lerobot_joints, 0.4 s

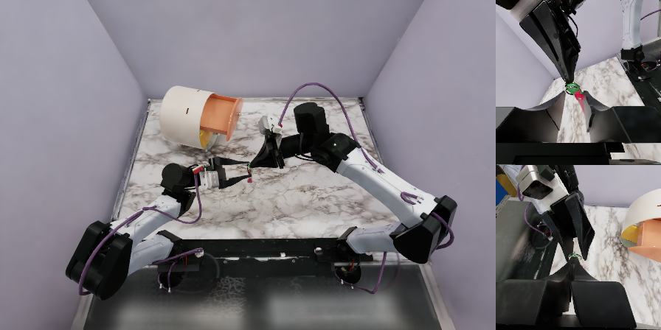R joints 38 79 74 -24 -55 -23, 208 21 299, -11 96 -28, 99 11 -2, 2. L joints -28 65 23 65 59 8, 202 47 267, 4 -98 20, -88 -13 -45, 37. Camera -113 44 852, 49 -1 -87, -1 -100 0
{"right_j1.pos": 38.0, "right_j2.pos": 79.0, "right_j3.pos": 74.3, "right_j4.pos": -23.8, "right_j5.pos": -54.7, "right_j6.pos": -23.2, "right_grip.pos": 2, "left_j1.pos": -27.7, "left_j2.pos": 65.3, "left_j3.pos": 23.0, "left_j4.pos": 65.1, "left_j5.pos": 58.7, "left_j6.pos": 8.3, "left_grip.pos": 42}

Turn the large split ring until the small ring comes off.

{"right_j1.pos": 38.0, "right_j2.pos": 79.0, "right_j3.pos": 74.3, "right_j4.pos": -23.8, "right_j5.pos": -54.7, "right_j6.pos": -23.2, "right_grip.pos": 0, "left_j1.pos": -27.6, "left_j2.pos": 64.9, "left_j3.pos": 24.1, "left_j4.pos": 65.1, "left_j5.pos": 60.1, "left_j6.pos": 7.2, "left_grip.pos": 32}
